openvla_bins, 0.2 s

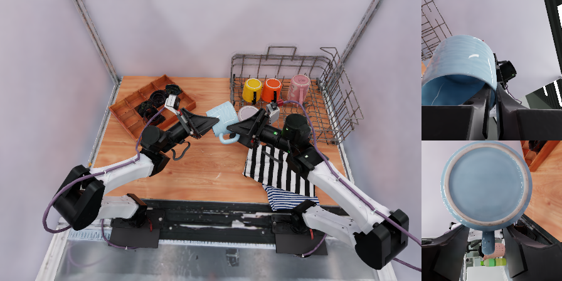R 70 -31 742, -84 -40 37, 20 40 89, 49. L 14 -66 724, 81 -58 -9, -19 -12 -97, 7. Camera 928, -1 -52 -85

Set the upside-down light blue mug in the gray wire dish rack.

127 127 128 128 128 128 143 128 128 127 129 128 128 0
